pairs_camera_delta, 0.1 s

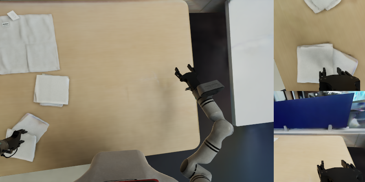R 230 -109 736, -31 -78 54, 95 -26 17, 64. L -570 230 739, -13 2 99, 27 -96 5, 45. Camera 855, 13 -2 -99

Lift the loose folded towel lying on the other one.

L: position x=+1 y=-1 z=+8 rotation rx=+0.1 ry=+0.0 rz=+0.1 grip=-1
